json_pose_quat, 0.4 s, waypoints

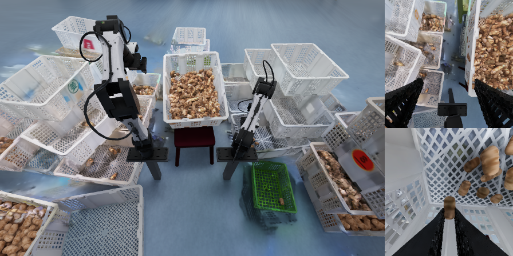R 346 -389 86, 5 12 -99, -99 -13 -7, 19. L 276 275 619, 47 -2 -88, 1 -100 2, 94. Camera -404 7 1039, 62 -1 -78, 0 -100 1
{"right": {"position": [0.346, -0.389, 0.086], "rotation": [0.065, -0.752, 0.655, 0.021], "gripper": 0.019}, "left": {"position": [0.276, 0.275, 0.619], "rotation": [0.011, 0.971, 0.008, 0.240], "gripper": 0.094}}

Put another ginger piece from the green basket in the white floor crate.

{"right": {"position": [0.327, -0.374, 0.067], "rotation": [0.054, -0.749, 0.656, 0.070], "gripper": 0.014}}
